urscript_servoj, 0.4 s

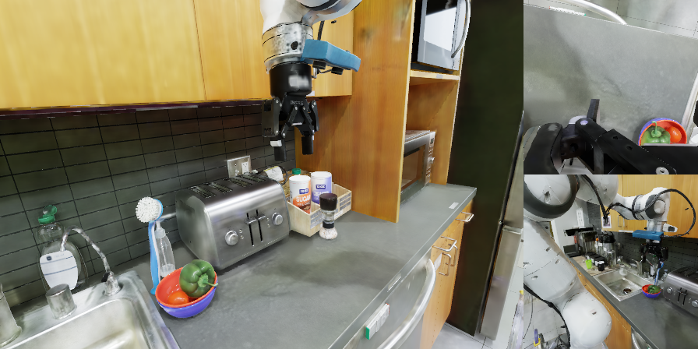R joints 5 -23 3 -129 5 101 -2, 405 75 345, -9 5 -100, -13 99 6, 86. Camera 106 415 438, 74 -62 -26, -66 -75 -7
servoj([0.0835, -0.4079, 0.0586, -2.2445, 0.0795, 1.7655, -0.0366])
rq_move(0)

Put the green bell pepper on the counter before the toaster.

servoj([0.0975, -0.2930, 0.1305, -2.2324, 0.0615, 1.9280, 0.0689])
